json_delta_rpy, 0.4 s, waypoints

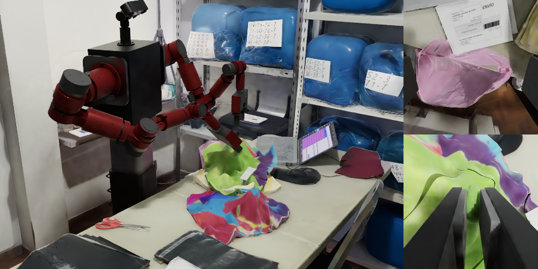R 455 128 177, 43 52 -73, 77 -64 0, 9. L 377 434 202, 0 1 -100, 1 -100 -1, 78. Camera 941 -1677 920, -32 88 -34, 94 34 0

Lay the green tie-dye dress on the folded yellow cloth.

{"right": {"position": {"x": -0.3, "y": -0.4, "z": -14.8}, "rotation": {"roll": -0.2, "pitch": 0.0, "yaw": -0.1}, "grip": 0.00}, "left": {"grip": 0.99}}
